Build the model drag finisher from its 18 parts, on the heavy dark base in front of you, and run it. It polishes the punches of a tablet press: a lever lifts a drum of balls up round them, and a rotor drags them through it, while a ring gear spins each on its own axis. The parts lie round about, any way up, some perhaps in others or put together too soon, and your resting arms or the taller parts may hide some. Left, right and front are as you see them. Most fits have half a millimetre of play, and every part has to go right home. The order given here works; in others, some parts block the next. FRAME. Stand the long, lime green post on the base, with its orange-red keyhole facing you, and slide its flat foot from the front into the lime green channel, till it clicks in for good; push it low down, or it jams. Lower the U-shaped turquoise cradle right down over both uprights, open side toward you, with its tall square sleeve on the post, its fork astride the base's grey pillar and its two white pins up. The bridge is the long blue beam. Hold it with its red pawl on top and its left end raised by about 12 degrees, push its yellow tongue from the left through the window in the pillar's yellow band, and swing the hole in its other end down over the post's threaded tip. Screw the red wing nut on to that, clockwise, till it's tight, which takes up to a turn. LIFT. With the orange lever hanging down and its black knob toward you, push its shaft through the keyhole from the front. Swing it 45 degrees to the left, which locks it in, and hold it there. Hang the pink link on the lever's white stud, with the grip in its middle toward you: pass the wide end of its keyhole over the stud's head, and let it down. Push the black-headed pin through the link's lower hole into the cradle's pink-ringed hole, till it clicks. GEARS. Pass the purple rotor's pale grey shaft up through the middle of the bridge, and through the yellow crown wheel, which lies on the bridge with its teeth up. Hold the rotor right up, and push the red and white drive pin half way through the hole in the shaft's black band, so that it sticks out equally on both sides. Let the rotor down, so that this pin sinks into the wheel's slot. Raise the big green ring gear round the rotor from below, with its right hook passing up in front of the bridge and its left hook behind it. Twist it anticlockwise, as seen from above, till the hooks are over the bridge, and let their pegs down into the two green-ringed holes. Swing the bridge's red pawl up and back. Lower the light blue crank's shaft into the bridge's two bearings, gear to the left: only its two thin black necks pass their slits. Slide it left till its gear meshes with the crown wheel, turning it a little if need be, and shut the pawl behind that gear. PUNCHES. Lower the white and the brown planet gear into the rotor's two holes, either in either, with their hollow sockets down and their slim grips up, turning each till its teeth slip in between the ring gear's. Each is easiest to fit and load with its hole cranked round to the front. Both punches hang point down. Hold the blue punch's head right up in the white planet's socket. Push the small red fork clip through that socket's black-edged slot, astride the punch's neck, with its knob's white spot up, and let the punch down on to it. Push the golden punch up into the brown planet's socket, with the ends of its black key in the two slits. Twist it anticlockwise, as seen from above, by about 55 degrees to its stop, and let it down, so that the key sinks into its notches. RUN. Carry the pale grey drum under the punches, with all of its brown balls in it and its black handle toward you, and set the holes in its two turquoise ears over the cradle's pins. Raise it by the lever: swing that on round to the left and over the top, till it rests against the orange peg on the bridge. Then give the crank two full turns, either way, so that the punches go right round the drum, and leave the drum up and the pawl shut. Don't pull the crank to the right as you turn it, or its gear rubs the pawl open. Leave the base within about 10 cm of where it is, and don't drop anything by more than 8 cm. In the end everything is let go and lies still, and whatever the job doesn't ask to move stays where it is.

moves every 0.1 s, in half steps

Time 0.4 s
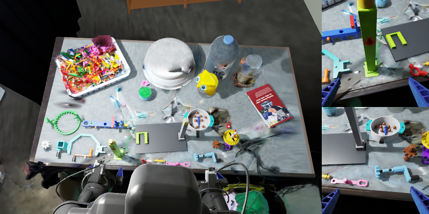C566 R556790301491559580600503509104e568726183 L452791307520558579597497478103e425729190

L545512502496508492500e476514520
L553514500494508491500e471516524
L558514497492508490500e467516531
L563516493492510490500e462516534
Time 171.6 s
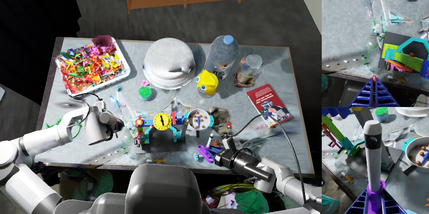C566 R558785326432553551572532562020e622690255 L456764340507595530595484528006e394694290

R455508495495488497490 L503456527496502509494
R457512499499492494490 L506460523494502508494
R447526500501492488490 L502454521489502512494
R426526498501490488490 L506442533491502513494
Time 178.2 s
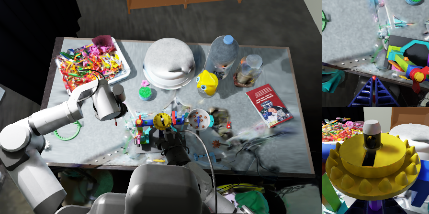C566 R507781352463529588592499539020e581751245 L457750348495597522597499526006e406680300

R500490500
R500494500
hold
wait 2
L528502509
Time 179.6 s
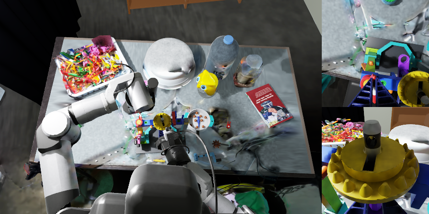C566 R507780352463529588592499539020e581750245 L484754357495598521597499526006e432685311

L562514526
L559514524500502500494
L552512519
L536508515
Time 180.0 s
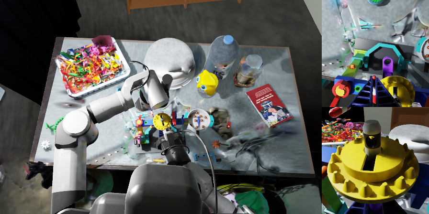C566 R507780352463529588592499539020e581750245 L496757361496598521597499525006e445686312

L529508510
L526508508
L524508507
L518506505
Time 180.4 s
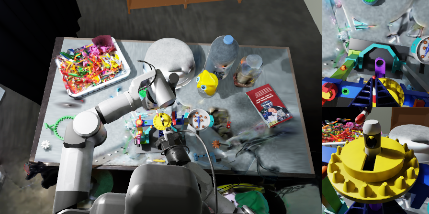C566 R507780352463529588592499539020e581750245 L501758362496598521597499525006e452687312

L515506503
L512504504
L512504504502502501494
L512504504
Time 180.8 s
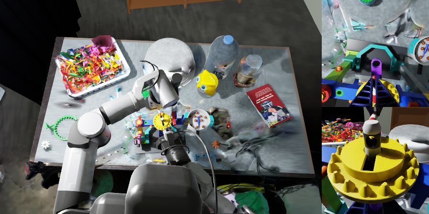C566 R507780352463529588592499539020e581750245 L503759363495597522597499525006e455688312

L509504501
L506504499
L505504496
L505504496
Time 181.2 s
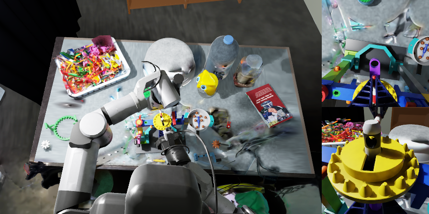C566 R507780352463529588592499539020e581750245 L504760363495597522597499525006e456688311

L504504498
hold
hold
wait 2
L499502497498502499494
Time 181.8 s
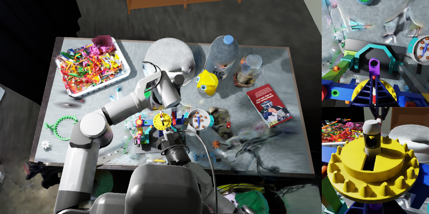C566 R507780352463529588592499539020e581750245 L505760363495597522597499524006e456688311

L499502494495502497494
L501500491
L501500491
L501500488
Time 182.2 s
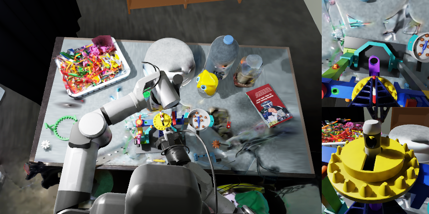C566 R507780352463529588592499539020e581750245 L505760361497598520597498524006e455688311

L502500487
L504500488
L504500488
L502500489
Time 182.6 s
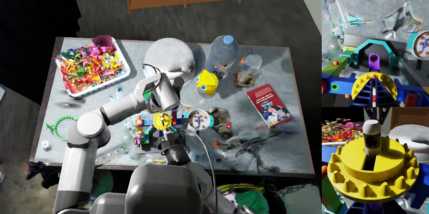C566 R507780352463529588592499539020e581750245 L506760359497598520597498524006e454688312

L502500489
L504500488
L504500488
L501500491
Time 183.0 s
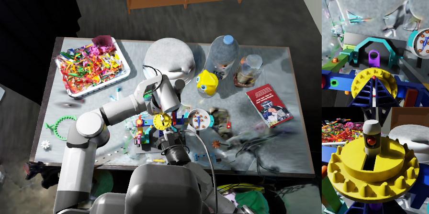C566 R507780352463529588592499539020e581750245 L506760358497598520597498524006e453688312

L501502496
hold
hold
L502500494
L502500489
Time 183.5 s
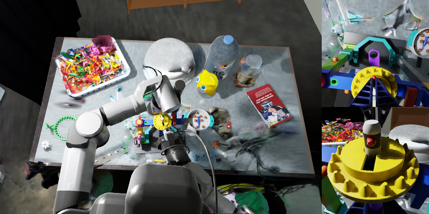C566 R507780352463529588592499539020e581750245 L506760357497598520597498524006e453688312

L504500488
L504500488502500501494
L504500488
L505500486
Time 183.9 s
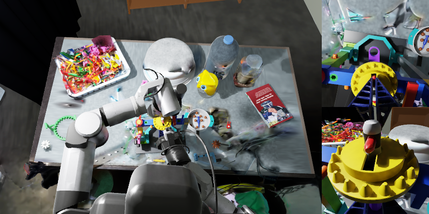C566 R507780352463529588592499539020e581750245 L507760355496598521597499524006e452688312

L503500492
L501500496
hold
hold
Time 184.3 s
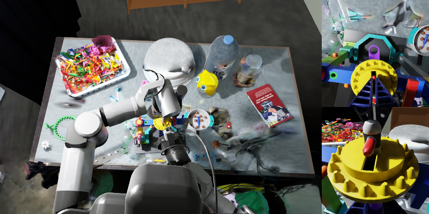C566 R507780352463529588592499539020e581750245 L507760354496598521597499524006e452688312

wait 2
L500500500500500500514
L500500500500500500510
L500500500500500500506
hold
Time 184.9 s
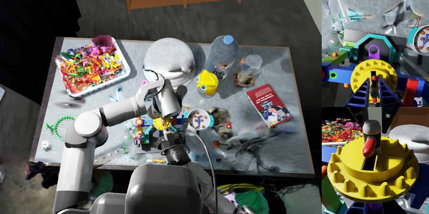C566 R507780352463529588592499539020e581750245 L507760354496598521597499524016e452688312

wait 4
L496484499
L493468500
L492458502
L493458500
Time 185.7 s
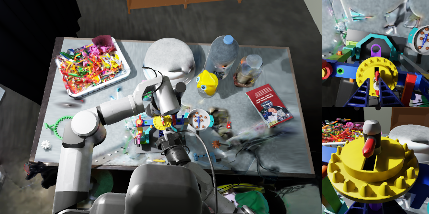C566 R507780352463529588592499539020e581750245 L505754354496598521597499524016e451685312

L496474499
L500490500
hold
hold
hold
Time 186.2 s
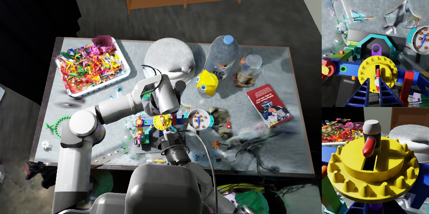C566 R507780352463529588592499539020e582750245 L505752354496598521597499524016e450684312

R500502500502498501507
R501504498502496501500
R502508497
R501512498
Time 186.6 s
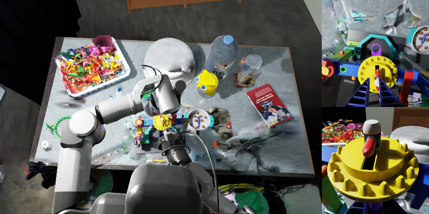C566 R507780352461528588591499541020e582750245 L505752354496598521597499524016e450684312

R503514499
R504518498
R502522497
R502524497
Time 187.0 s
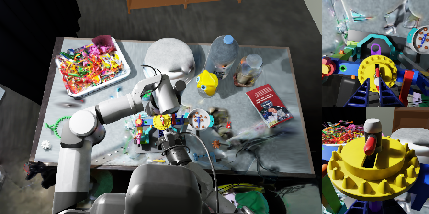C566 R507780352461526588591499541020e581751244 L505752354496598521597499524016e450684312

R503526495
R505528493
R505528493
R505520493
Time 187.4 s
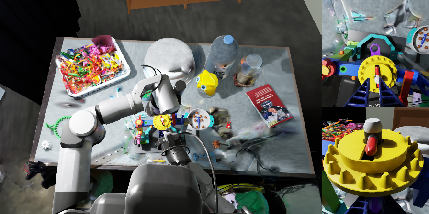C566 R507782352461527588591499541020e581751244 L505752354496598521597499524016e450684312

R503514495
R503514495
R503514495
R503514495
R503510495
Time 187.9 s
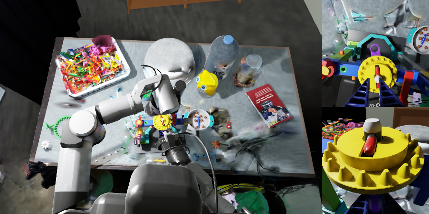C566 R507783352461527588591499541020e581751244 L505752354496598521597499524016e450684312

R502508497
R502508497
R504506498
R504506498
R504506498
R501506498
R501504498
R501504498
R501504498
R501504498
R501504498
R503504499
R503504499
R501504498
R501504498
R503502499498502499490 L470502508
R503502499498504499490 L443506516
R502500501501504498490 L430510520501498498500
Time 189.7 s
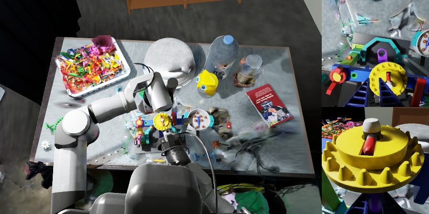C566 R507783352462528588592499540019e580751244 L497753356496598521597498524016e444684312

L457508509
L455512508
L445518509500500500500
L429522512
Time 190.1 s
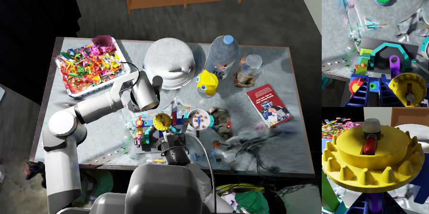C566 R507783352463528589592499539019e579751243 L486755359497598522597498525015e434685311

L455516505
R500500500500502500517 L455520505500498500505
R500500500500502500517 L446526504501498498505
R499494502500500500512 L431530506502496501500
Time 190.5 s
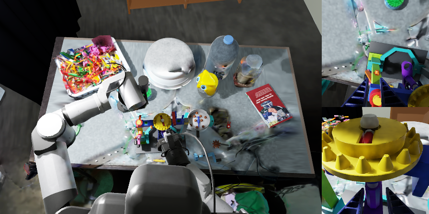C566 R508785351464529589593499538034e579752242 L475759360497597522596497527019e425687309

R495488504 L456522501
R495490504 L457524499
R497496501 L446528501501498498500
L431534501
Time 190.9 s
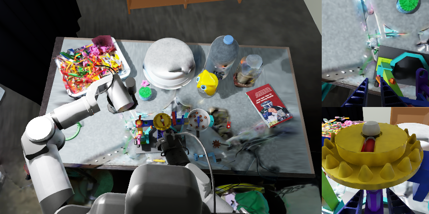C566 R508784352464529589592499538035e579751243 L464764361496597523596497528020e417689306

L457524499
R506496485 L457526499499498502500
R513492467 L446530501502498501500
R516492460 L431536501502496501500
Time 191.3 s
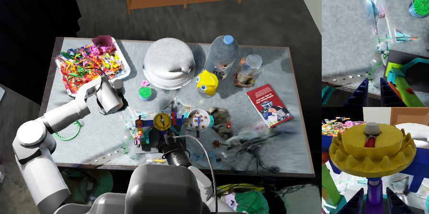C566 R509782348464528589592499538035e582751240 L453769361496597523595497530020e410690303

R509494472 L458526498
R515494481495496504500 L457526499500498500500
R524492483488492506500 L446530501502498501500
R527484485487490508500 L431536501
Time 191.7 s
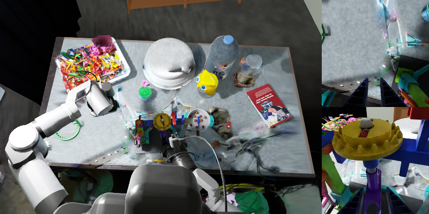C566 R513782343459533585591504542035e589747239 L443774362495597524595497531020e404692299

R516484491494494505500 L457526499500498500500
R518486495492494504500 L454526500500496500500
R522486493484490506500 L444532503502496501500
R527480497482490505500 L431538501501494503500
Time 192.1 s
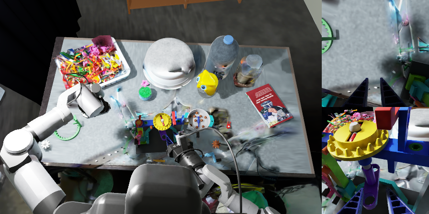C566 R517779341453539579588512546035e600738244 L433780362494597525594497533020e400693296

R516484499491494503500 L455526498
R514484497489494502494 L454526500
R519482494481494504494 L444534503502496501500
R524474497480494501500 L431540498501492503500
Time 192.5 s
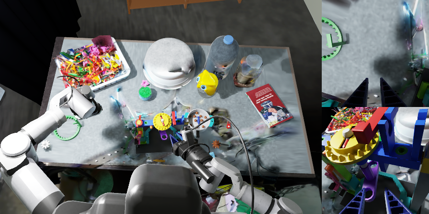C566 R521776340449547572585520548030e609728252 L422786363493597525594497535020e398695293

R514484497488496499500 L455528498
R512482501488500496500 L454528500502496501500
R513482495481502496500 L446534501
R516470499482500495500 L432540497501494503500
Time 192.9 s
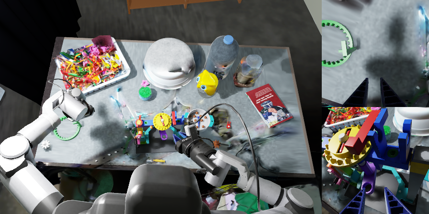C566 R523773339449555566586524546029e613719258 L414791363492596526593498537020e396697291

R511482498488500496500 L455528498501494503500
R507476500487500494495 L458530498
R508472496478504490495 L448536501502496501500
R506462502482504490500e493468541 L443538497501492503500
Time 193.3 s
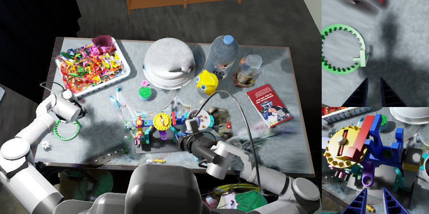C566 R526768338454568558588525540025e613709268 L402798363490596527592499540020e395700290

R499454502483506486500e481476552 L465526498
R494446501478510480500 L482518497
R483436507480512479500 L491510499
R485446511486512481500 L497504498
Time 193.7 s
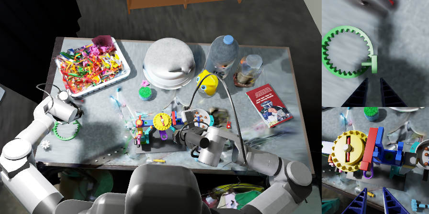C566 R525759337469582549594518529025e606704282 L398801363489596526591499541020e395702290

R489464509493508485500
R490476510493510485500
R492482512491514484500
R490480515492512487500
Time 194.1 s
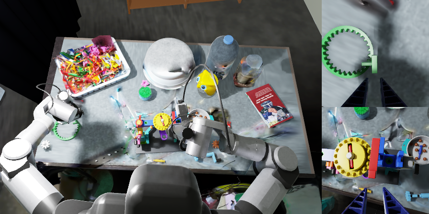C566 R523754339480587546597510522025e597701292 L398801363489596526591499541020e395702290

R493488510494508491500
R496490509496508492500
R497494508496508492500
R498492511497508493500
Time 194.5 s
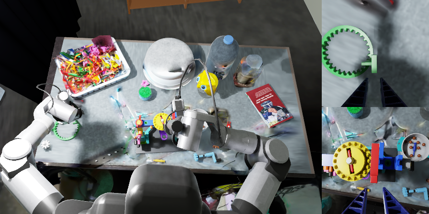C566 R522752341489590543599504515025e589698298 L398801363489596526591499541020e395702290

R498494511497508493500e478464518
R496494509496508492500e476456520
R502494508499506494500
R499498504501504496500
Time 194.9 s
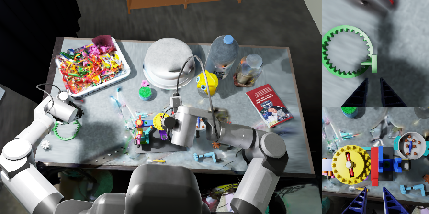C566 R521751342495591542599500511025e586693300 L398801363489596526591499541020e395702290

R499500504498504496500
R498498503e492478504
Re502480501
R503498502
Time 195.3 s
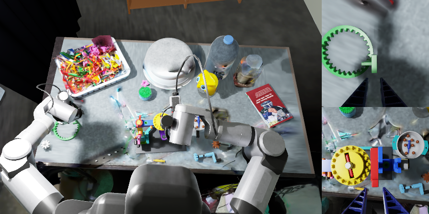C566 R521751342497591541599499510025e584690301 L398801363489596526591499541020e396702290

hold
hold
R501510506 L499522504
R500520510 L497542508502500501500
R499528509499502497500 L495544507
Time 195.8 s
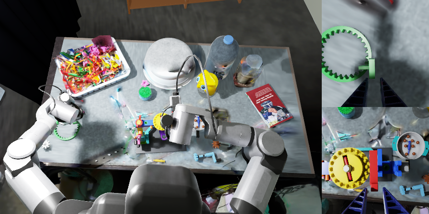C566 R521753344497591542600499509025e584691301 L398806364489596527591499541020e397705291

R499528509 L491536506
R499516504500500500484e499492502 L494520505
R500506500500500500484e503484499 L497508501
R500498500500500500491 L499502502500500500480
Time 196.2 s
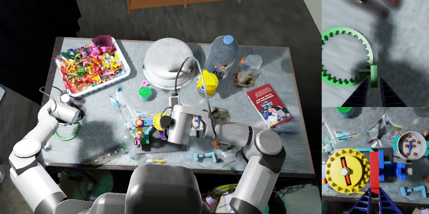C566 R521756345498591541600498509013e583691302 L397810365488596527591499542014e400708292

L500502500500500500480
L500502500500500500492
L500502500500500500492
R502500501500500500504 L500502500500500500492
R501486503
R500472507
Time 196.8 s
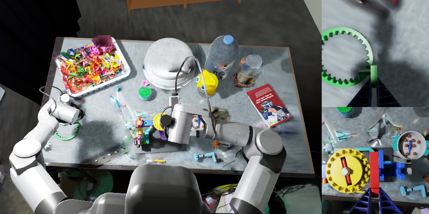C566 R521755345498591541600499509013e583690302 L397810365488596527591499542009e399708292

R501464513 L500484500
R500466517 L501466498
R499466523 L499452502
R499468526 L502452504
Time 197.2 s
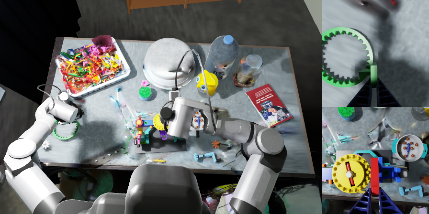C566 R521749347498591540600499509013e582686302 L397804364488596527591499542009e397704291

R498472530e491474503 L502470504
R499474533e489474505 L502488504
R499478536 L499496502
R498482535 L499496502
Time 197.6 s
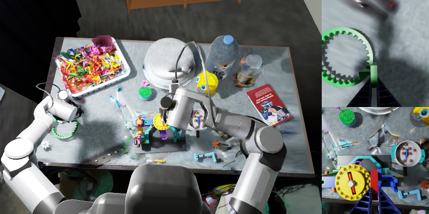C566 R520745353498591541600498509011e580683303 L397802365489596527591499542009e396703291

R496488534 L499496502
R495490538 L499496502
R495496538 L499496502
R497500537
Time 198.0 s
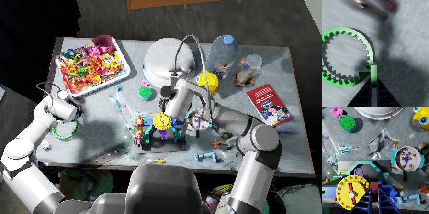C566 R520743360498591541600498509011e577683304 L397801365488596527591499542009e396703291

R499502523
R498500511502500501514
R498500503503500499514
R497500501500500500509
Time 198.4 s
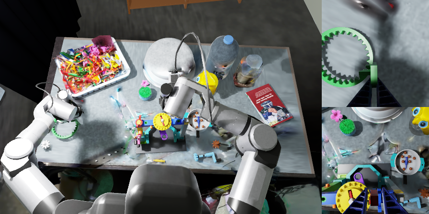C566 R520743362498591542600498509023e576683305 L397801365488596527591499542009e396703291

hold
hold
hold
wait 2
R501492496
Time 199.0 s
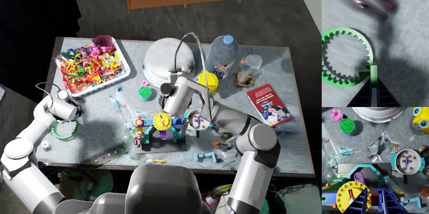C566 R520743362498591541600498509024e576683305 L397801365488596527591499542009e396702291

R500484493
R501482496
R501486496
R502488497
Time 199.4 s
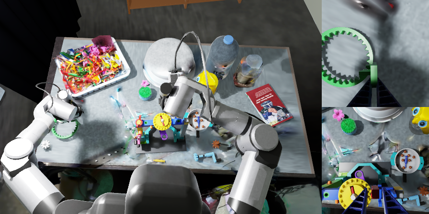C566 R519740361498591541600498509024e576681304 L397801365488596527591499542009e396702291

R502488497
R502488497
R501490496e502482497
R499492497e502482497
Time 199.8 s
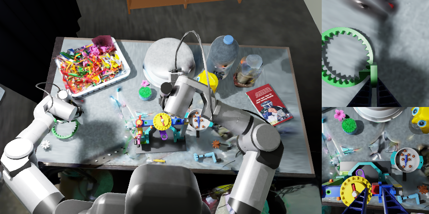C566 R519738360498591541600499509024e576679304 L397801365488596527591499542009e396702291

R503494499
hold
hold
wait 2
R525504505502502501500 L522494482497502501492
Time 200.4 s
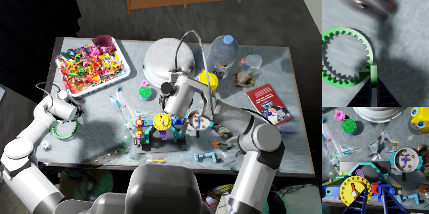C566 R520738360498591542600499509024e578678303 L398801364488596527591499542009e396702290

R552506509501506503500 L547488464496506499492
R565510511501506503500 L561488454495510497492
R541506507 L542492468497508498492
R534524504499502502500 L540494467498506499492
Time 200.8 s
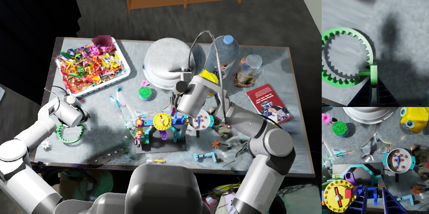C566 R531740362497591542600500505024e585679300 L407798357491596525592499538009e393699288

R534542507 L548492458496506499492
R546556507 L560490452494508498492
R531540504500500500500 L540492470498506499492
R527542504 L539494468498506499492
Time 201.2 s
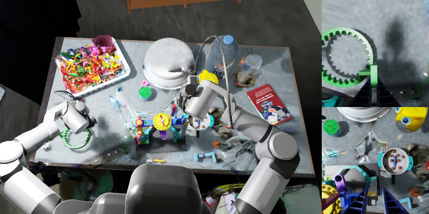C566 R537748363497591542600501505024e590683298 L417796350493597523594499535009e391696287

R529550508 L547492460498506499492
R538562505500502500500 L559492453497508498492
R527544504e517532490 L542494468498506499492
R523546501e511534491 L542494468498506499492
